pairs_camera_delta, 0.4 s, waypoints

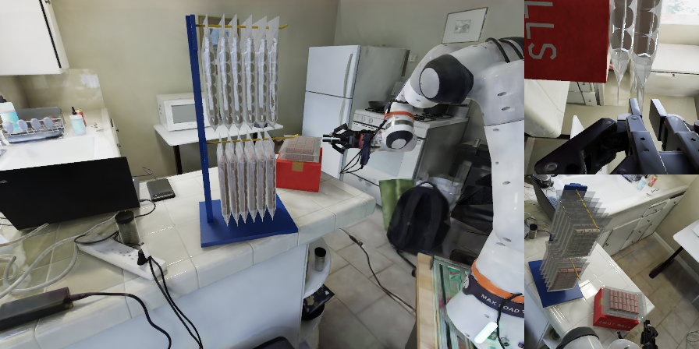R 276 -158 1100, -97 -9 23, -2 -90 -44, 16. Camera 466, 0 -91 -42

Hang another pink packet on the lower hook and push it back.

position x=-22 y=+0 z=-3 rotation rx=-1.3 ry=-2.1 rz=+0.8 grip=+1
